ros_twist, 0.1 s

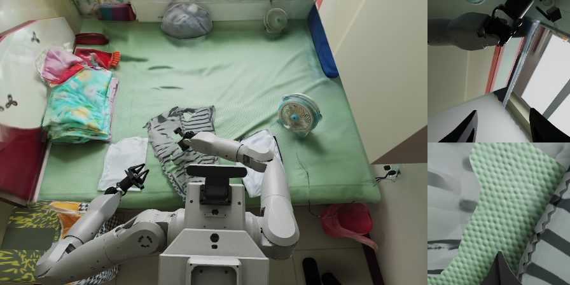R 605 208 16, 27 27 -92, 71 -70 0, 0. L 364 379 194, 67 -72 18, 74 63 -24, 49. Camera -122 6 1468, 46 1 -89, 5 -100 1

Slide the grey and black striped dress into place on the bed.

right_twist: {linear: {x: 0.005, y: 0.001, z: -0.007}, angular: {x: 0.00, y: 0.00, z: 0.00}}
right_gripper: {position: 0.000}
left_twist: {linear: {x: 0.000, y: 0.000, z: 0.000}, angular: {x: 0.00, y: 0.00, z: 0.00}}
left_gripper: {position: 0.050}
